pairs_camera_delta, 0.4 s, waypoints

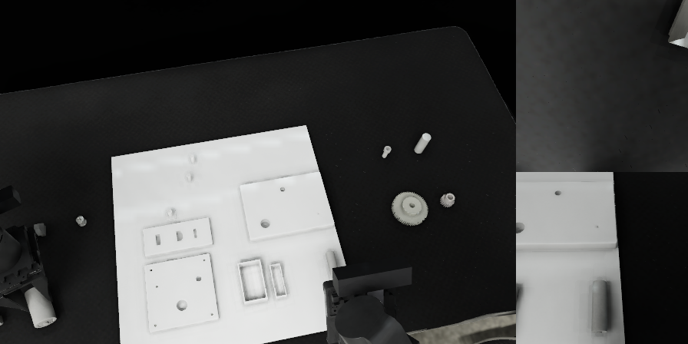R 138 204 696, -13 -37 92, 98 -16 8, 48. L -355 208 725, 8 58 81, 88 -42 21, 30. Camera 763, 0 -46 -89

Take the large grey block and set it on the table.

R: position x=-5 y=-24 z=+14 rotation rx=+0.1 ry=-0.1 rz=+0.0 grip=-14 | L: position x=+0 y=+2 z=+1 rotation rx=-0.3 ry=+0.0 rz=+0.0 grip=+18
